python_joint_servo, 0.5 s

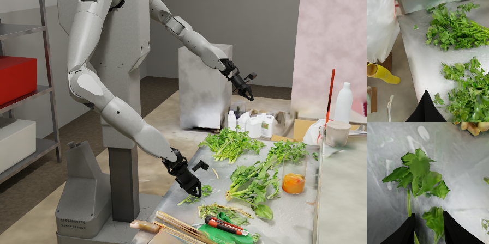R joints 2 -40 23 62 -13 -12 31, 458 -426 17, 42 32 -85, 61 -80 0, 31. L joints 33 51 -66 -86 65 20 -13, 640 233 234, 66 -26 -70, -38 -92 -1, 0. Torso joints -144. Base. Head -17 66. Camera 698 -1954 893, -18 92 -34, 98 19 0
right.servo_j([0.031, -0.699, 0.401, 1.082, -0.219, -0.203, 0.547])
right.gripper.move(0.031)
left.servo_j([0.584, 0.883, -1.152, -1.506, 1.143, 0.354, -0.223])
left.gripper.move(0.000)
torso.move(-0.144)
base.move(0.000, 0.000, 0.000)
head.move(-0.295, 1.153)

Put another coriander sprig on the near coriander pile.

right.servo_j([0.032, -0.700, 0.403, 1.087, -0.214, -0.201, 0.550])
right.gripper.move(0.023)
